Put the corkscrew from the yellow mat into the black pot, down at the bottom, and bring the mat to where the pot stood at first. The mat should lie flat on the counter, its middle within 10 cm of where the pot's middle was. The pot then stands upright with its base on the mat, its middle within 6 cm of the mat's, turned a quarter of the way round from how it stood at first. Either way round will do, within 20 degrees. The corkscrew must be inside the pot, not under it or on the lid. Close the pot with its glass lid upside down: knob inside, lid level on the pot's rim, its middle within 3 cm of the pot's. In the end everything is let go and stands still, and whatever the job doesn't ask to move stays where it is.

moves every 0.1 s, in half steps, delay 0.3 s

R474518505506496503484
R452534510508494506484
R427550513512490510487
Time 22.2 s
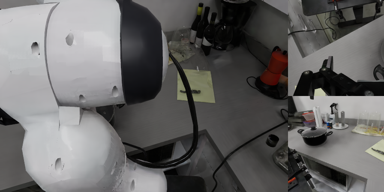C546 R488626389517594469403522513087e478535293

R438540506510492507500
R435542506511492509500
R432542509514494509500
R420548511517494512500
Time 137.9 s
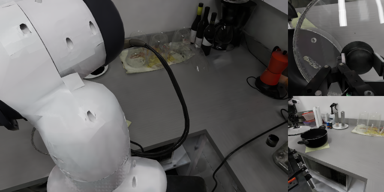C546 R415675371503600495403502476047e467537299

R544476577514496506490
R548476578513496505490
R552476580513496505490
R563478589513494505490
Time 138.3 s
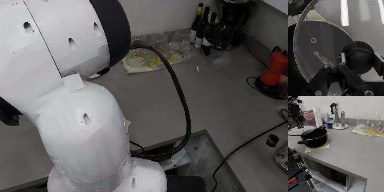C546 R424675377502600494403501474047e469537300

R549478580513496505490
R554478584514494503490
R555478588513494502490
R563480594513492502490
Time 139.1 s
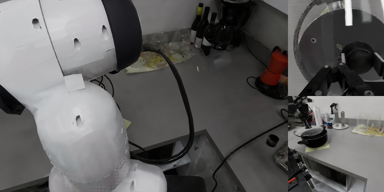C546 R443674388500600495404499471047e472537303

R528512580510496502490
R521506576510496502490
R513506570510496502490
R506506565511496500490
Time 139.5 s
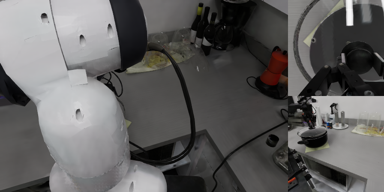C546 R449677392501600495405499470047e473537306

R502508561511496500490
R501506559511498500490
R501508559511500500490
R502508558511500500490
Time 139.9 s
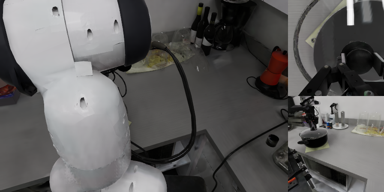C546 R451679393500600495405499469047e474538310

R502506558511502500490
R502502558511502500490
R501498557511502500490
R499498555511502500490
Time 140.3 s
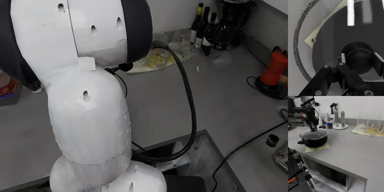C546 R451681393500600495405499468047e475538312

R499496555511502500490
R499496555511502500490
R500496547508502500490
R499496534506502500490
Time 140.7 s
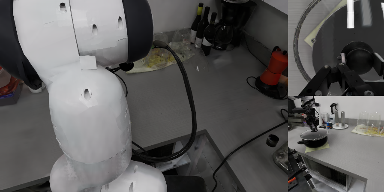C546 R451682395500600496406499467047e475539313

R499496520
R498496507
hold
R500498494
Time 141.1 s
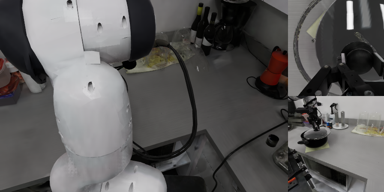C546 R451682401500600500405500468047e476540316

R500498494
R499498493
R499498493
R499498493
R499498493
R499498493
R499498493
R500498494500500500518
R500498494500500500518
R500498494500500500518
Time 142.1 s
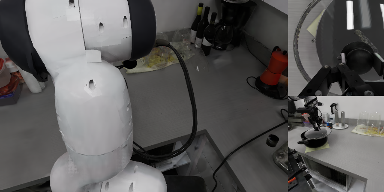C546 R451682401500600500405500468047e476540317

R500498494500500500512
R500506492
R500510492
R500510494
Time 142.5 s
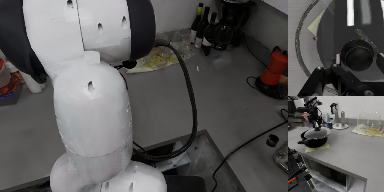C546 R451681402500600501405501468064e476540316

R499508499
R499506501
R497504503
R497504503
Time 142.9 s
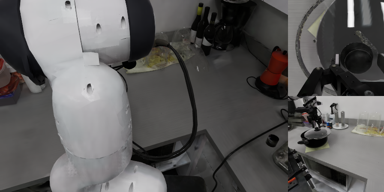C546 R451681400501600500405501468065e476539315

R497504503
R510474507498500507484
R522442512495500513484
R547440522491498525487
R573444528489496535500
R587460531486496543500
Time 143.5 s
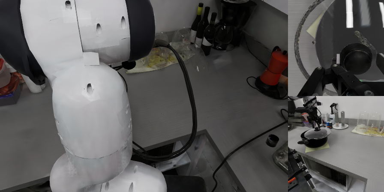C546 R450680400497600499405497470051e476539314

R588474533484494548500
R584482534484494550500
R575488540484492553500
R569494542485492555500
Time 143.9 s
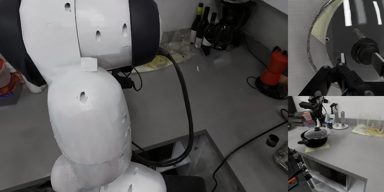C546 R462673403479597493407478472049e479539314

R566498545485494555500
R561502545484494556500
R556506543484494556500
R549510541485494557500
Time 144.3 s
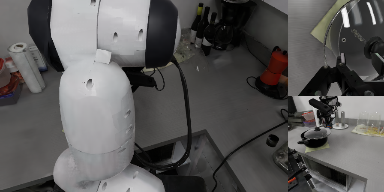C546 R473672406455588486415453475049e488542321

R545516540487496556500
R538522535487496556500
R533524532487496556500
R524530529485496557500
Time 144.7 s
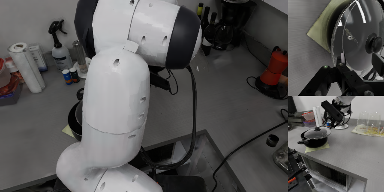C546 R480673409434572478431431480049e499550332

R522532526485496557500
R517536525488496558500
R516538523488498558500
R515536522488498555500
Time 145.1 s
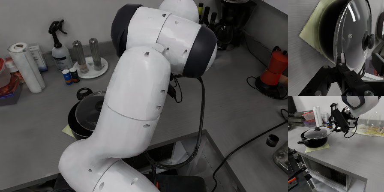C546 R483676410418551473451414487049e511564342

R515532522491498549500
R516524520493498542500
R515512519498498530500
R515506519499498525500
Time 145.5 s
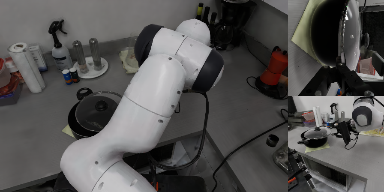C546 R484683411408526470474404495049e520580350

R515502516499498525500
R515504516498498527500
R515508513496500528500
R517510512495500524500
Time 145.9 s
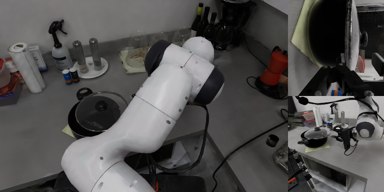C546 R484686412406513469487401498049e525593353

R515506510497500517500
R515500510497500511500
R515492510498500507500
R515488510
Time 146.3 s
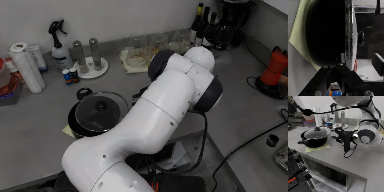C546 R484688412405504468496400499049e527600354

R514486509
R512490508
R508498503
hold
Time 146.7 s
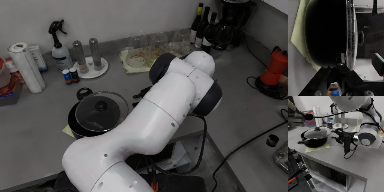C546 R485688413405501468499400500049e528604354

R499504499
R497504497
hold
hold
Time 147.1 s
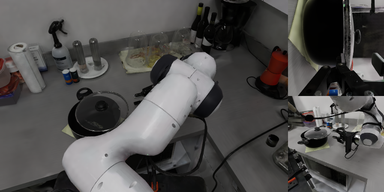C546 R486687414405499469500400500049e528605354

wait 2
R478498491
R458498484
R446500480
R440502477
R446502477
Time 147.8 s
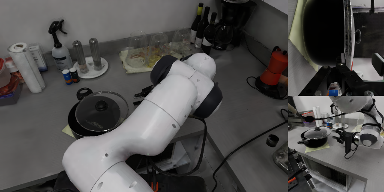C546 R485687413405498468502400500049e528605354

R454500477503502494500
R464498479504502493500
R470496482504502493500
R472496482506502495500
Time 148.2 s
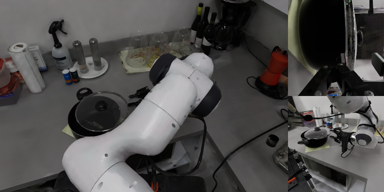C546 R478688412406497467503400502049e527604355

R471498483506504495500
R475500485506504495500
R477502484506502495500
R477500484506502495500
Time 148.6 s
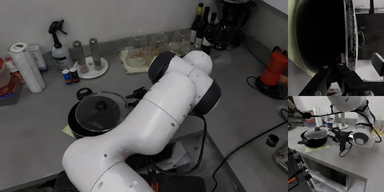C546 R475687411406497467502400503049e527602355

R481500485506502495500
R482500487506502495500
R486500488506502495500
R488502490506502495500
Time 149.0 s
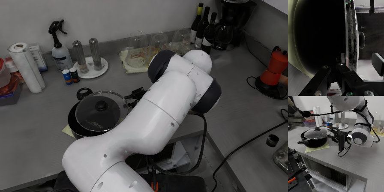C546 R473687410405497468502400503049e527601355

R488502490506502495460
R489500488504502496460
R492500486503500497460
R496502487500500497464
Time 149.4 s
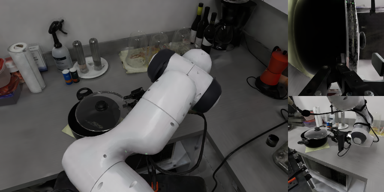C546 R473687410405498468501400501046e526599354

R497502491499500499475
R499504496500500500480
R500506497500500500480
R500506500500500500480
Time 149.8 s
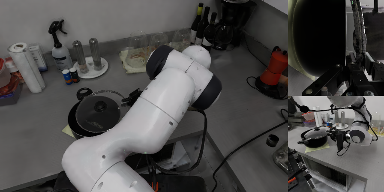C546 R472687409405500469500400500019e525597354

R501506501
R501506501
R501506501
R501506501
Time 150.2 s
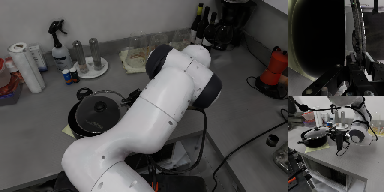C546 R471686408405500469500400500019e525595354

R501506501
R501506501
R501506501
R501506501
R501506501
R501506501
R501506501
R501506501
R501506501
R501506501
R501506501
R501506501
R501506501
R497478500
R492448497
R486422497503498486490
R480398494508498473490
R475382491511500459490
R469374485513500450490
R464378476513500444490
R460386466512502442490
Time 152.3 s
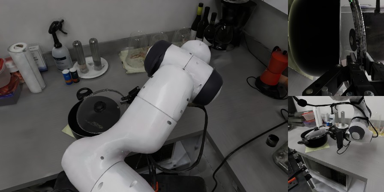C546 R471681410405508469493400496017e522586352

R455394457511502444490
R452404449509504445490
R452412446509504445490
R451418444508506444490
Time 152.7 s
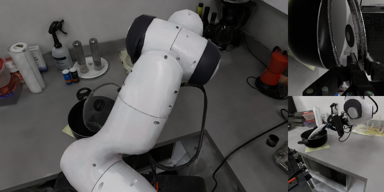C546 R468670412412537471466407484017e511565343

R454422445508506444490
R454424445509508445490
R457426445511508444490
R458428443511508444490
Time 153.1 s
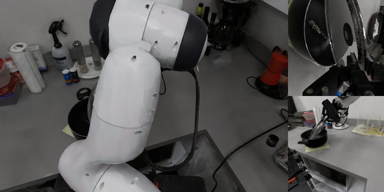C546 R462661410426562475443422476017e497549330

R461430443511508444490
R464432443511508444490
R468436445512510442490
R471438448513510444490
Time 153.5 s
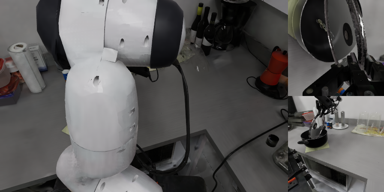C546 R456653408445582482424442470017e484540316

R475440450515512443490
R478442452515512443490
R480444455516512441490
R482446457516512441490
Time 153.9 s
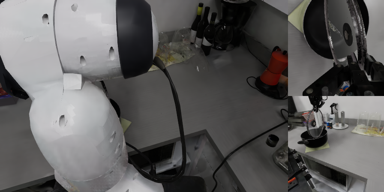C546 R450646405465593489413464466017e475537303

R493462463513512455490
R507478469508512471490
R521492475503512483490
R528500480500512492490
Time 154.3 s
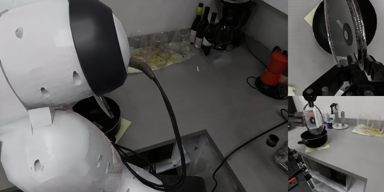C546 R444638402491600497407490463017e467536291

R526502484499512493490
R525500485499512493490
R520496487500510494490
R513494488500506494490
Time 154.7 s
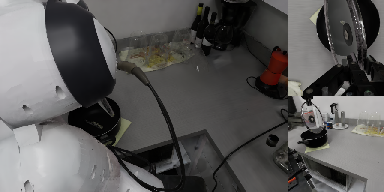C546 R443636401497600500407497464017e464537287

R506494489
R499496490
R497498494
hold
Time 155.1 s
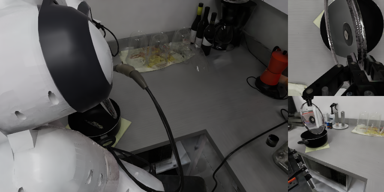C546 R446636400499600501405500468017e463537285

hold
hold
hold
R497502503
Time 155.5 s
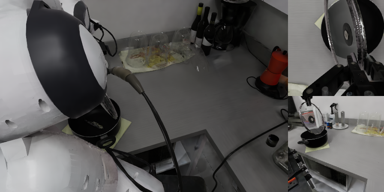C546 R446636399501600501405501468017e462537283

R494502503
R494502503
R494502503
R494500503
R496500504
R496498504
R496498504501544501490
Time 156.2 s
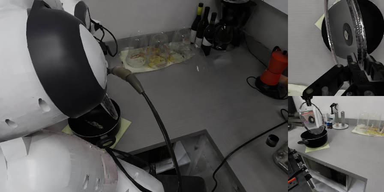C546 R446636399501600500405501469017e462537284

R497496503501590501490
R497496503501628501490
R497496500501646501490
R497494497500654500490
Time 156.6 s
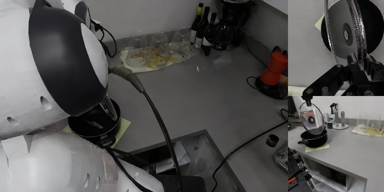C546 R446636399501600500401501484017e461537284

R500492494500656500490
R502490493501658499490
R504490493501658499490
R504490493501658499490
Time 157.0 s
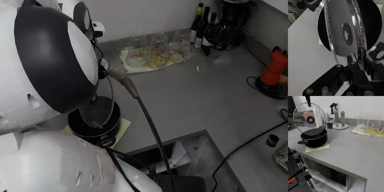C546 R445637400500600499412500547017e459538285

R504492493501660499490
R504492493501660499490e438526481
R506492495500660497490e436528483
R506492495501660499490
